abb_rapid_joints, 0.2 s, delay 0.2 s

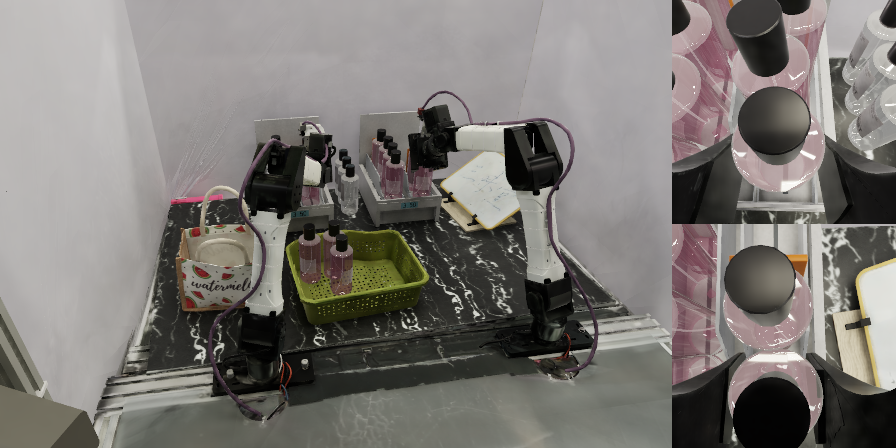R joints 15 116 97 -15 13 9, 554 -191 171, 84 -1 -55, -1 -100 0, 50. L joints -22 116 83 13 -24 -7, 558 145 169, 95 5 -30, 6 -100 0, 51. Camera -653 264 776, 83 -14 -54, -16 -99 0
T_ROB_R: MoveAbsJ [14.9,115.9,97.0,-15.4,13.1,9.0], vmax, fine, tool0;
T_ROB_R: g_MoveTo 50.3;
T_ROB_L: MoveAbsJ [-22.4,115.7,82.9,13.5,-24.2,-7.5], vmax, fine, tool0;
T_ROB_L: g_MoveTo 51.3;

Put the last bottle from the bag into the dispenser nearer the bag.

T_ROB_R: g_MoveTo 9.4;
T_ROB_L: MoveAbsJ [-23.0,113.9,81.8,10.5,-23.2,-7.8], vmax, fine, tool0;
T_ROB_L: g_MoveTo 10.2;
